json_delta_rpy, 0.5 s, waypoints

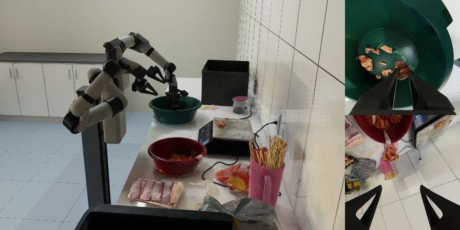R 275 -248 426, 80 2 -61, 27 88 39, 89. L 270 413 127, 3 2 -100, -50 -86 -3, 26. Camera 497 -1749 847, -10 93 -34, 99 11 0

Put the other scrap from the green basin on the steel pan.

{"left": {"position": {"x": 154.7, "y": -101.5, "z": 31.8}, "rotation": {"roll": 3.3, "pitch": -1.6, "yaw": -29.1}, "grip": 0.26}}
